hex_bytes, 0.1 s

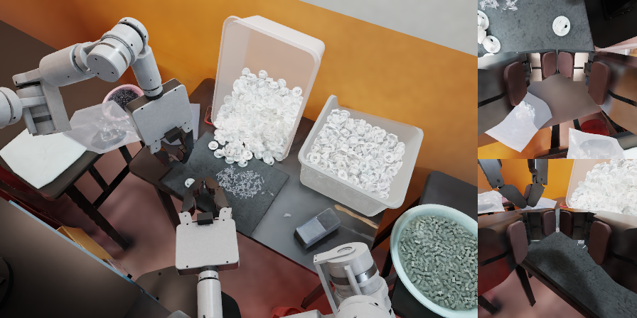R -101 864 464, -10 21 97, 99 2 10, 17. L -185 869 536, 8 99 -9, -78 1 -62, 13. Camera 932, 0 85 53, 100 0 0

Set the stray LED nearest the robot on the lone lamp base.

80B76987D8208037E5D67800800800800800800E0E
